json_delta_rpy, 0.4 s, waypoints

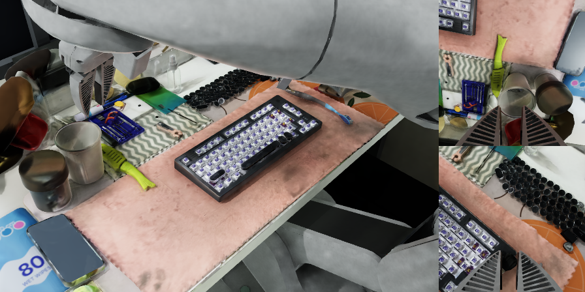R 539 -135 80, 23 21 -95, 69 -72 1, 22. L 590 315 200, 31 5 -95, -27 96 -3, 29. Camera -95 594 723, 57 -48 -67, -64 -77 0

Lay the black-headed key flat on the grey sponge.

{"right": {"position": {"x": -25.5, "y": -113.2, "z": -3.7}, "rotation": {"roll": -0.2, "pitch": 0.4, "yaw": 6.1}, "grip": 0.16}, "left": {"position": {"x": 0.3, "y": -0.1, "z": 0.1}, "grip": 0.25}}
